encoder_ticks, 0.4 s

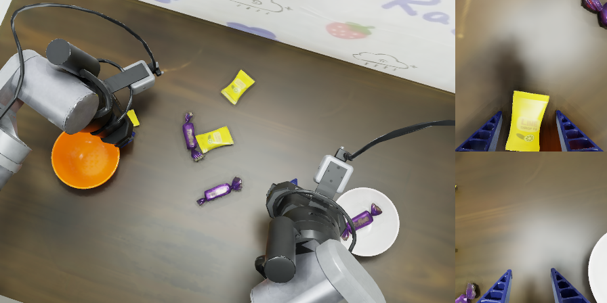R joints -22 -22 45 -125 4 92 -24, 359 -73 99, 62 5 -79, -12 -98 -15, 39. L joints -22 38 -13 -90 43 80 112, 395 271 13, 21 -17 -96, -63 -77 0, 54. Camera 174 3 1009, 22 7 -97, 30 -95 0
1803,1793,2565,626,2089,3093,1772,39,1796,2475,1903,1027,2540,2955,3317,54

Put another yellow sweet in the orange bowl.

1664,1801,2630,748,1939,2936,1550,42,1797,2476,1904,1028,2543,2951,3325,0
